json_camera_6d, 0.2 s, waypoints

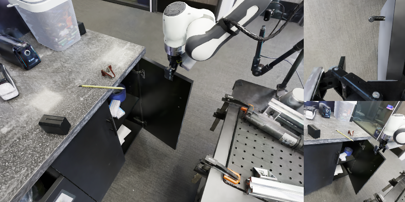R 119 -133 873, 14 47 87, -60 74 -30, 84. Camera 535, 0 -62 -79
{"arm": {"position": [0.119, -0.133, 0.873], "rotation": [0.788, 0.478, -0.387, -0.598, 0.743, -0.301], "gripper": 0.084}}

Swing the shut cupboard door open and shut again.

{"arm": {"position": [0.128, -0.157, 0.841], "rotation": [0.808, 0.460, -0.369, -0.573, 0.759, -0.310], "gripper": 0.083}}
